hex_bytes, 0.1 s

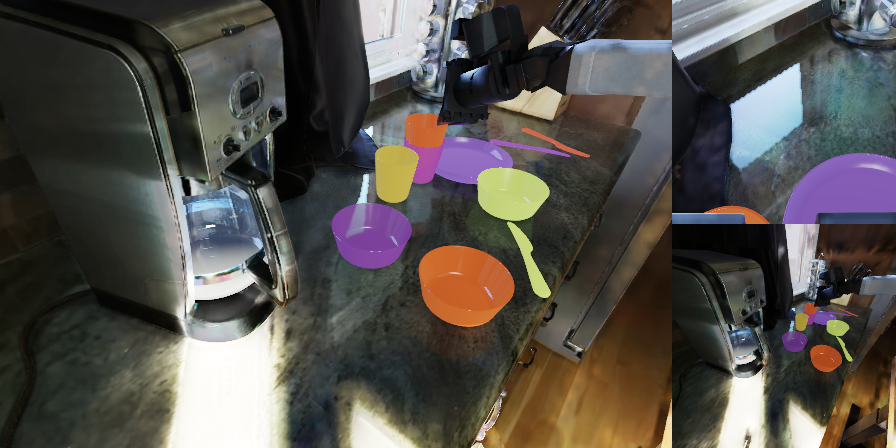R 206 297 716, -19 45 87, 98 11 15, 5. Camera 411, 1 60 80, 100 -2 0

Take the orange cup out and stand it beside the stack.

8747F57BD7F87E37F4FFF
